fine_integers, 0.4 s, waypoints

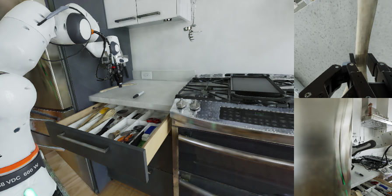R 666 369 65, 3 1 -100, 29 96 2, 27. Camera 13 -510 312, 69 64 -32, 66 -75 -8
66556,36890,6530,4525,30825,212,2660

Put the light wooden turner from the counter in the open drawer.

64181,35872,8810,4734,31072,-61,0
